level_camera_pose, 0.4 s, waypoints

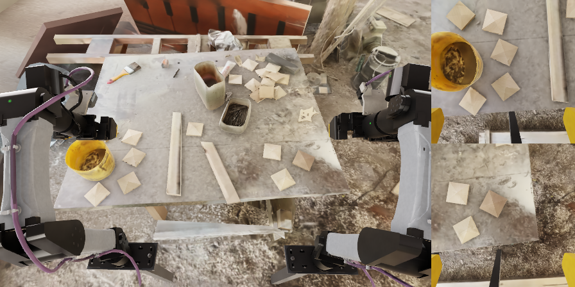R 362 525 386, 2 88 47, 100 0 -4, 93. L -356 531 402, 1 90 44, 100 0 -2, 93. Camera 843, -2 83 56, 100 2 0
R591631347502588547600500496093 L411633351501590544600500498093

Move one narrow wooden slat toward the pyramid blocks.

L416640356501590544600500498074
